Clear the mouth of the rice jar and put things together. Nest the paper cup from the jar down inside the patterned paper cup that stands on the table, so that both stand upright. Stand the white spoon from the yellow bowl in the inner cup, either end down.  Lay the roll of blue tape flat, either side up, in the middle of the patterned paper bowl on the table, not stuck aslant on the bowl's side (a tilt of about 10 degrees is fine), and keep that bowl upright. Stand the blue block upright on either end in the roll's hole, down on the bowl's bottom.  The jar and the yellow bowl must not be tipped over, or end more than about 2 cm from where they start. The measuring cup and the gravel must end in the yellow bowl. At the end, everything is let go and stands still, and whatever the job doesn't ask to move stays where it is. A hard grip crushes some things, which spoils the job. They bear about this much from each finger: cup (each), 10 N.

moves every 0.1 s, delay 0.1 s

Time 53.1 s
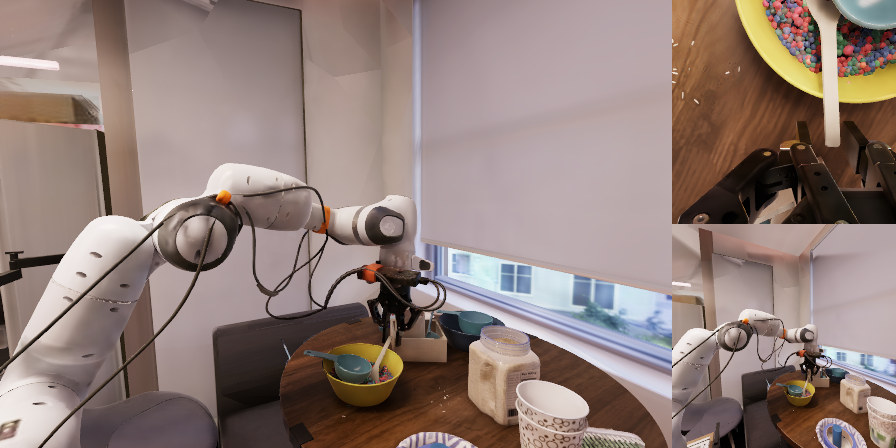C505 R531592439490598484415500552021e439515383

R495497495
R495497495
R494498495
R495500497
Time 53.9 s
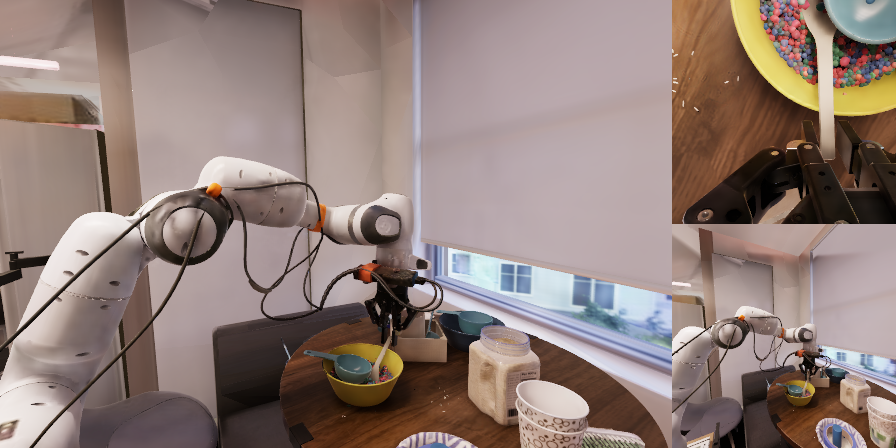C505 R530591437492599485415501552021e436512381

R502500502500500501478
R502500501500500501481
R502500501500500501490
R502500501500500501490
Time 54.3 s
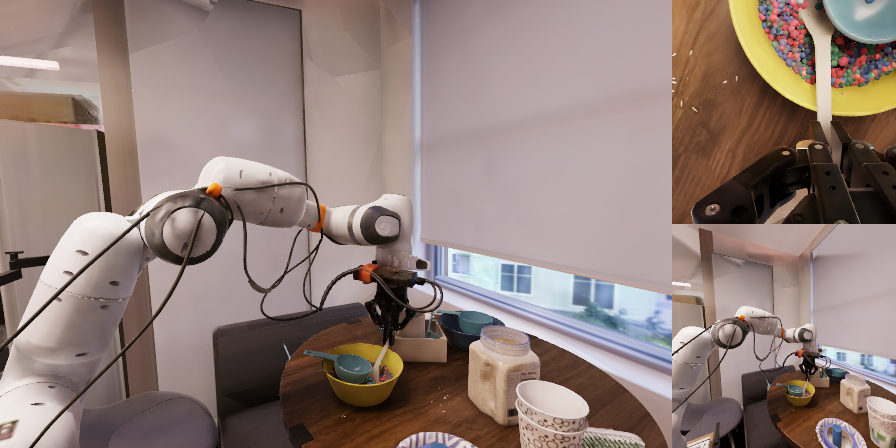C505 R530591437492599486415500553009e436512381

R502500502500500501490
R502500502
R502500502
R501500502
hold
R505494509500496500490
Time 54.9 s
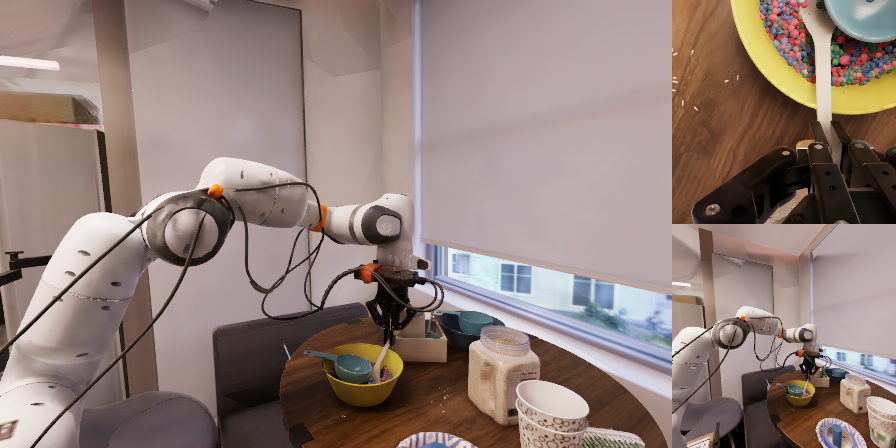C505 R530591438491599485415500553009e437513381

R510488517500492500490
R511470518500491500490
R511456515499491499490
R509451509499493499490
